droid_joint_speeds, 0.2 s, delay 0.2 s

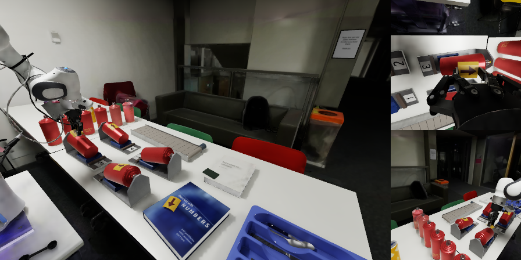R joints 36 -13 -9 -158 29 150 2, 347 220 179, -2 30 -95, -3 95 30, 57. Camera 107 -782 570, 72 56 -41, 62 -79 2

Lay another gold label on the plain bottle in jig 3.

[0.00, 0.05, 0.03, 0.01, 0.06, 0.05, -0.05, 0.81]
